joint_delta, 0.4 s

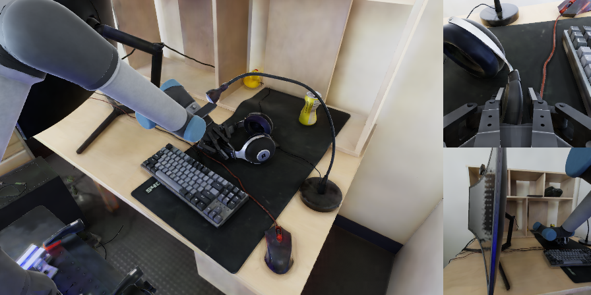R joints -183 -45 97 -144 -144 96, 638 -98 43, -3 -81 -58, -99 11 -11, 27. Camera 92 -468 639, 61 44 -66, 56 -83 -3

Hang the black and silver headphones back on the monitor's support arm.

R533469480601502558519
